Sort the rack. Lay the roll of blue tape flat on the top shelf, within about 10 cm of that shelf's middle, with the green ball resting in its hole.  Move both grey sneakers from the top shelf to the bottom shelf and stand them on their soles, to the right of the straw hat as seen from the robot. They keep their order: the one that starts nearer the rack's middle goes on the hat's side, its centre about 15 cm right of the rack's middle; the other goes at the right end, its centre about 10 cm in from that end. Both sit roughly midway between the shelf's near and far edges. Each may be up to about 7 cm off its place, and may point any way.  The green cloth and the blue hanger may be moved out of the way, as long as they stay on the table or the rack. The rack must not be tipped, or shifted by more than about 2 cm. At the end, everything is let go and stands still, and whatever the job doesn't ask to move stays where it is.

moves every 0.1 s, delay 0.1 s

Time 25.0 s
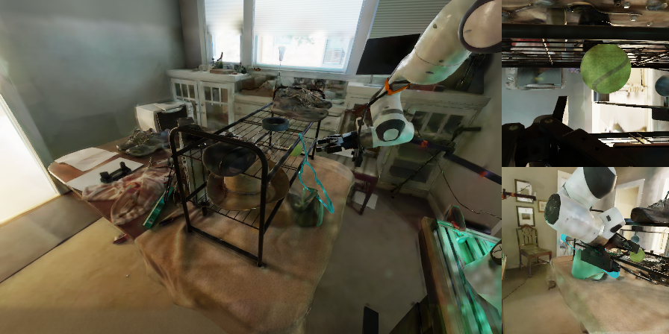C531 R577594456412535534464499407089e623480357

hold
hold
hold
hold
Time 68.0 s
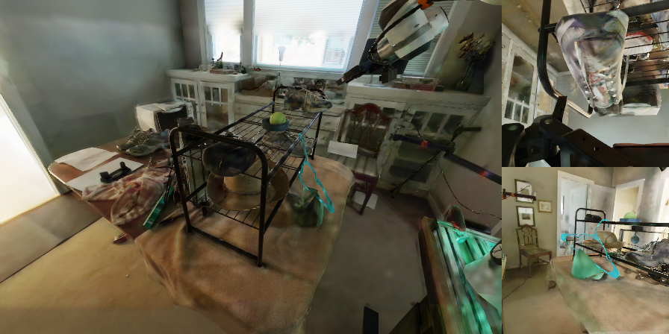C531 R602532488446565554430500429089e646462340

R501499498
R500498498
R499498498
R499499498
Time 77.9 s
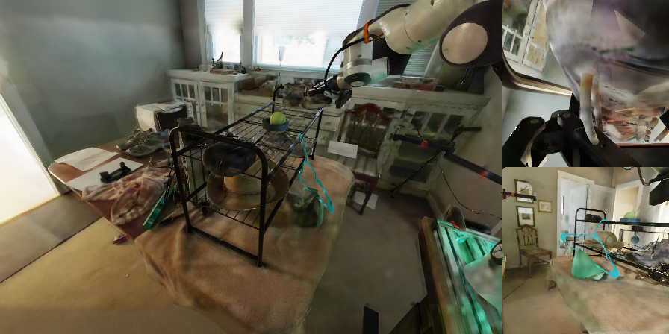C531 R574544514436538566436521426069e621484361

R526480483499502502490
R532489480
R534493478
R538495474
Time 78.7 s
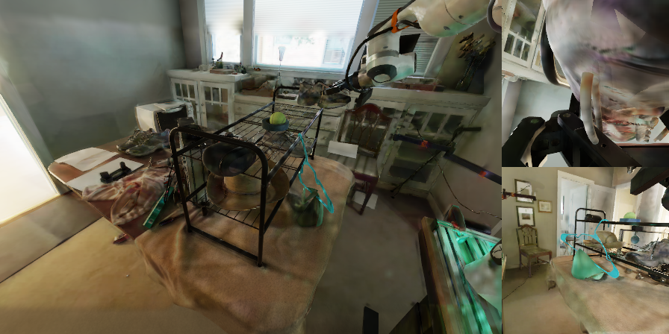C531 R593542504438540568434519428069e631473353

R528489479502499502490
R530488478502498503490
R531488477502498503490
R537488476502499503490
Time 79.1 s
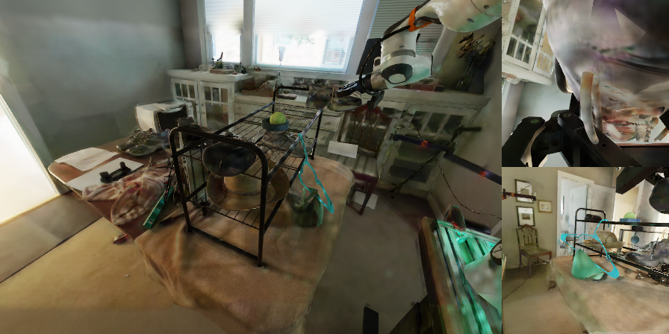C531 R603544497438541567434519427069e637468349

R530487481502499503490
R531486481503499503490
R533486480503499503490
R538487479503499503490
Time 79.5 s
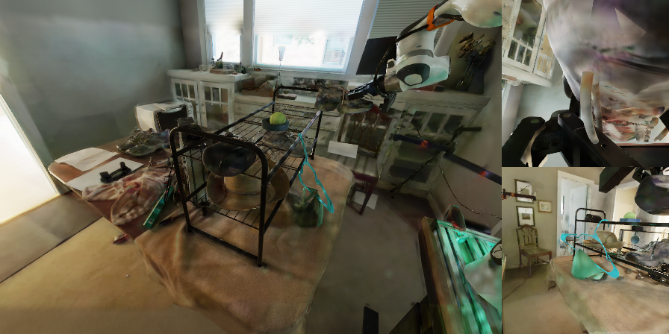C531 R614545490438541567434519427069e645464345

R531486484503499503490
R532489484503499503490
R534493484504499503490
R531495486504499503490
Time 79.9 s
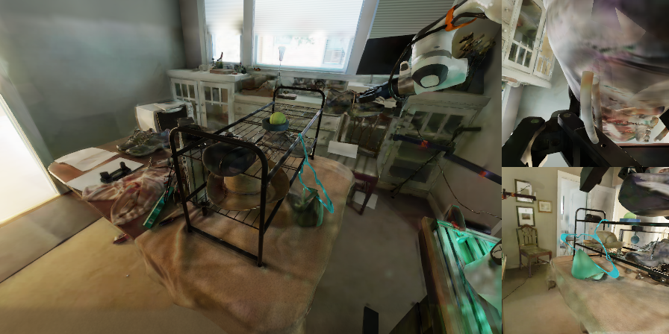C531 R622547485437541566435518427069e650462342

R529505488504498503490
R525513490504497503490
R519511495503498502490
R513519502503498502490
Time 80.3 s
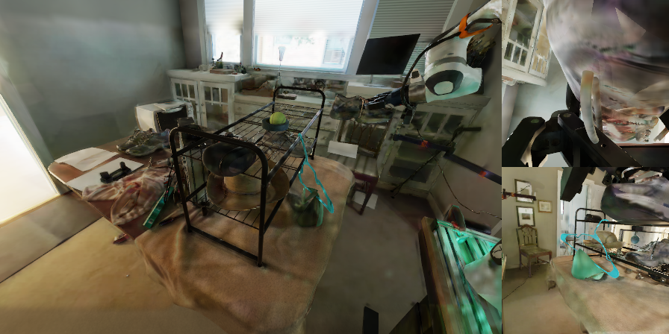C531 R630553478435540564437518425068e654462341

R507525508504498501490
R504532512504498501490
R503539516503498500490
R502542518503498500490
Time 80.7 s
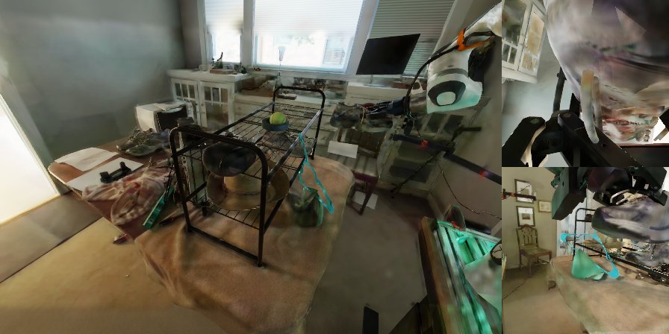C531 R630564474430538561441517421068e650464346

R501541520503499500490e472527543
R502531522504500500490e479524536
R501523525504500500490
R500515528504501501490
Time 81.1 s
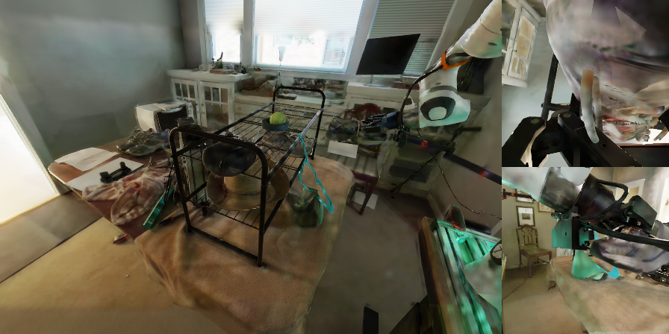C531 R628576473429539558443516419068e643469354

R499511529504502501490
R499509528504502501490
R500507527504502501490
R502504526504502501490
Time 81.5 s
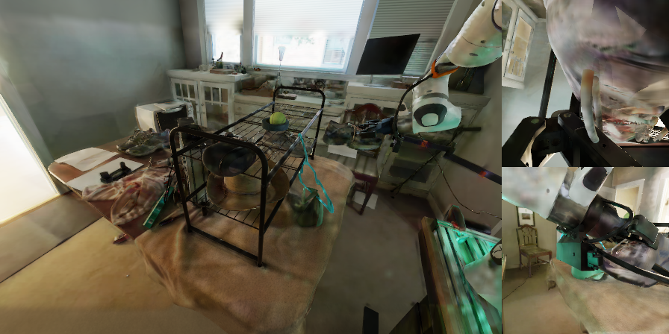C531 R625583475428539557444516419068e639473359

R503502525505502501490
R504501525505502501490e488515515
R504501524504502501490e487515514
R504502524504502501490
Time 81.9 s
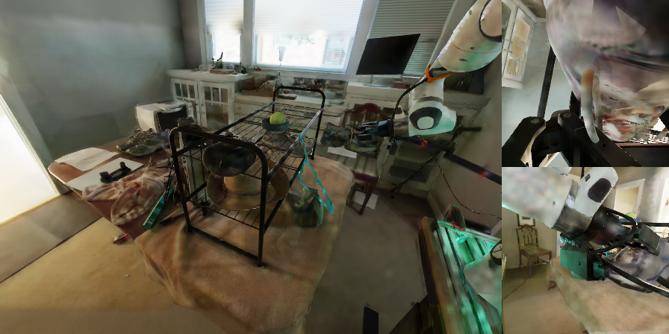C531 R624586476428538557444517419068e638475361

R504500523504502500490
R504497522504503500490
R504494521504503500490
R504492520504502500490
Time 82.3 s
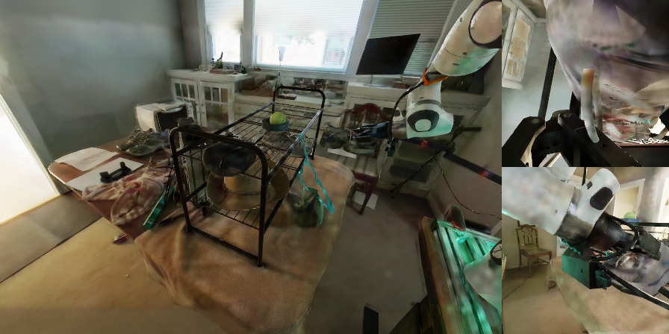C531 R624588476428538558444517419068e636477363

R505491520504502500490
R506491520504502500490
R505493517503502500490
R503497511
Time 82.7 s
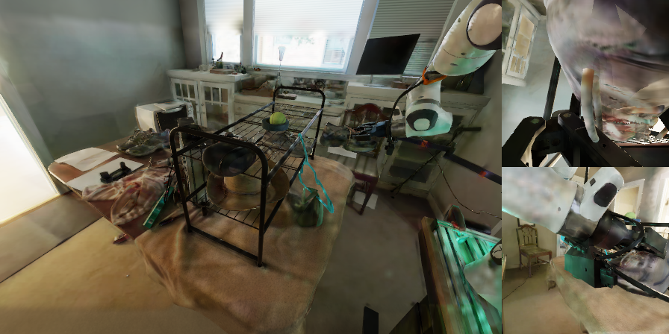C531 R624586479428537559443519420068e635478363

R501500505
hold
hold
hold
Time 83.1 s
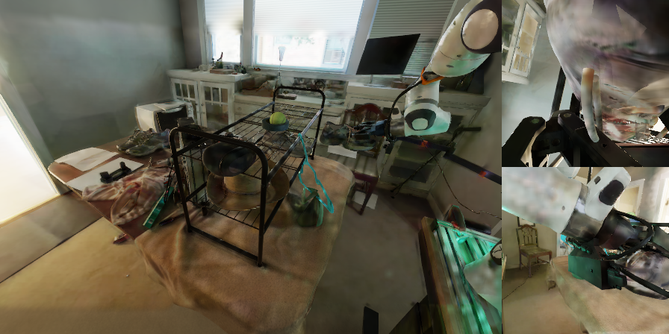C531 R625586482429536560443520420068e634479364

hold
R500498499
R500498499
hold
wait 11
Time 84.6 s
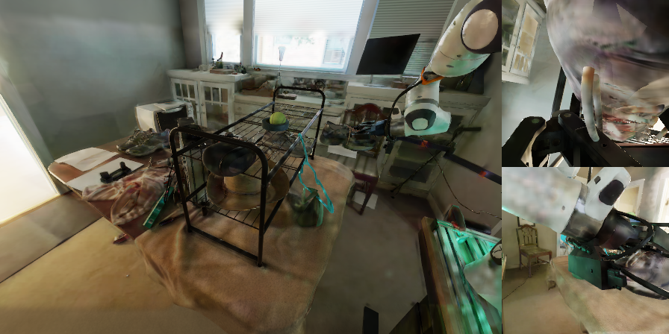C531 R625586482429536560443519420068e634479364

hold
R500501498
R500501498
R487501505
R474502512
R461502519
R468503519
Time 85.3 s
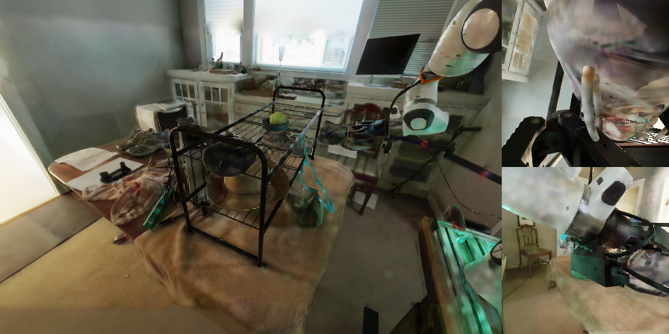C531 R620585483428535560443519420068e633479364

R467506524
R467508527
R463511531
R471513527499501497490e475523511
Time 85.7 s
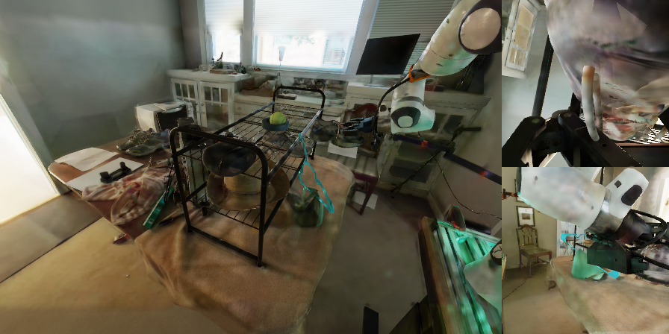C531 R609583487427534560443518420068e630480363

R469515527499501497490e473526511
R467517529499501497490
R463517532499501497490
R470516528499501497490
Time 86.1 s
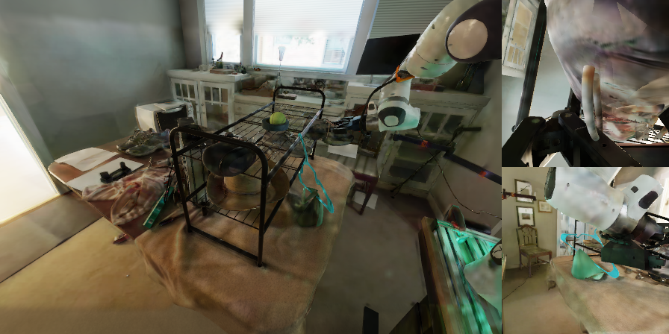C531 R600583491427534560443518420068e626484364

R468518528499501496490
R466519529499501497490
R461519531500502497490
R469519526500501497490
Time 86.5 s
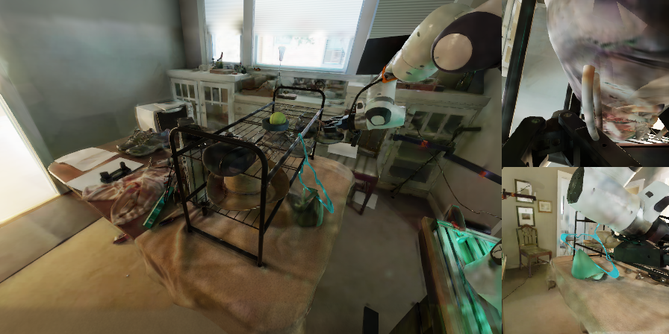C531 R591584497427534559443518420068e621488366

R466521527499501497490
R464523528499501497490
R462523530499502497490
R468522526500501497490
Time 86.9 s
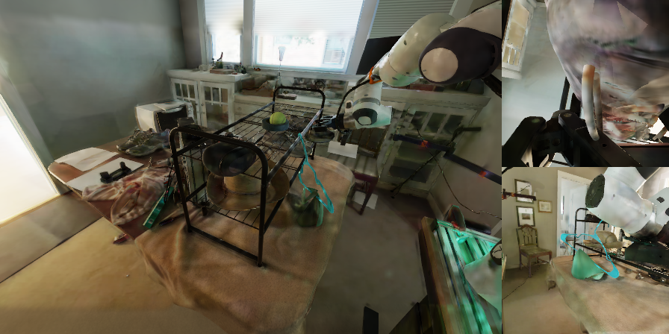C531 R579585503427534560443518420068e617494368

R471523524
R475524522
R478523521
R480522519
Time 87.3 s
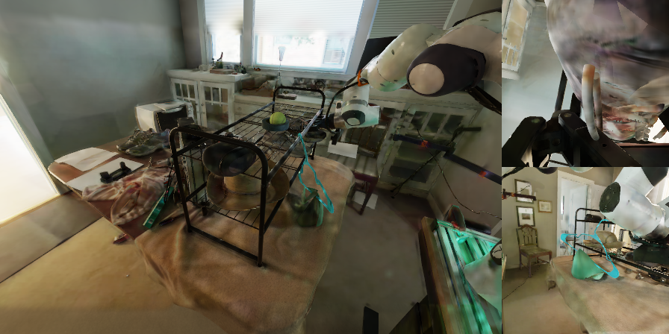C531 R573587506427535559443519420068e614499370

R482521517
R485520515
R487520514
R489519513
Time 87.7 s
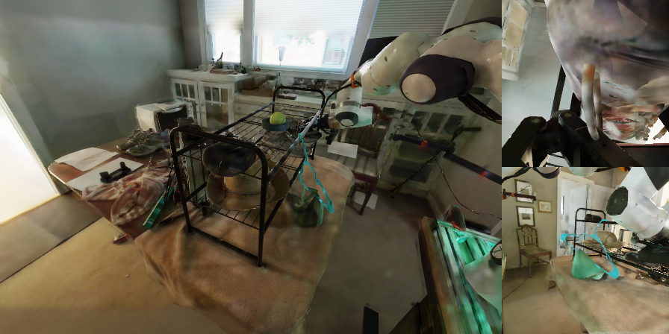C531 R568588509427535559444519420068e613503371

R488519513
R486517513
R486516512
R489514510
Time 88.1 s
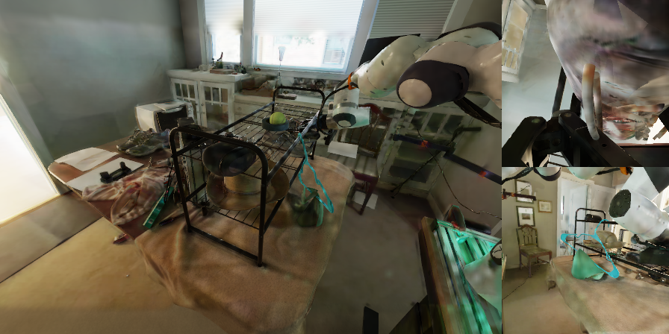C531 R567590510428536559443519420067e612505372

R492513509
R494512509
R495512508
R495512508
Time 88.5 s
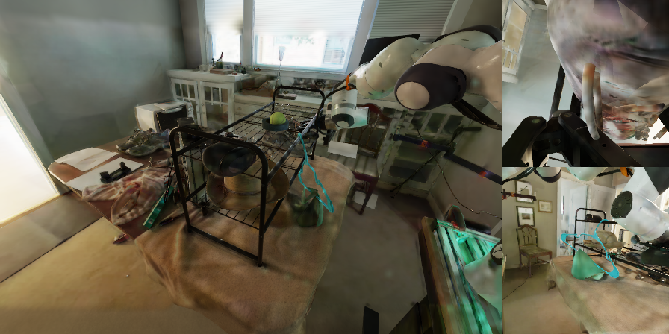C531 R565590511428536559443519420067e611507372

R496511507
R498510505
R500507503
R501503501
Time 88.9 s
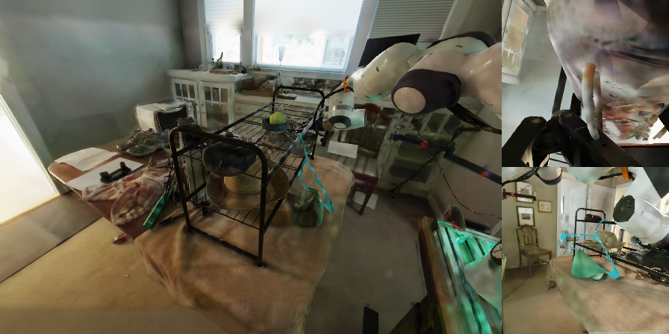C531 R564593513428536560443519420067e611509373

hold
R501501498
R501501498
R501501498
R501501498
R501501498
R501500498
R501500498
R501500498
R501500498
R501500498
R501500498
R501500498
R501500498
R501500498
R501500498
R501500498500500500522
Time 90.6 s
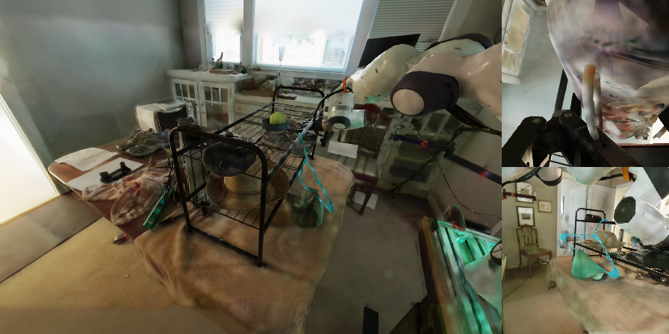C531 R564593513429536560443519420067e611510374

R501500498500500500522
R501500498500500500522
R500500498500500500515
R499499499500500500505
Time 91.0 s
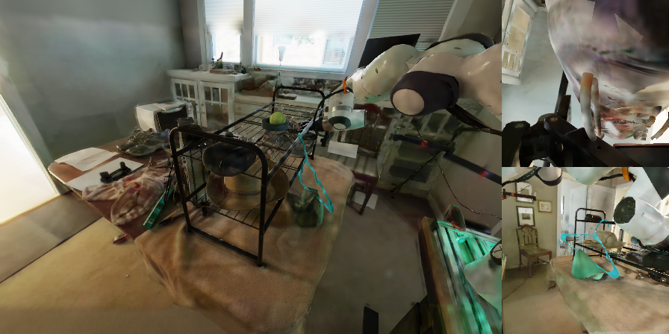C531 R565593513429536560442519421086e611510374

R498498499
R498499499
R498500499
hold
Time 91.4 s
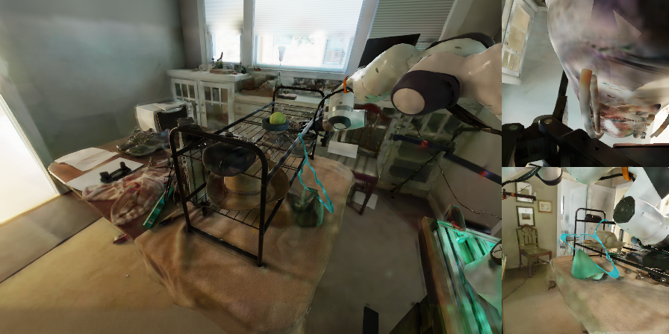C531 R564593513429536560442519420089e611510374

hold
hold
hold
R511495491
R522490482
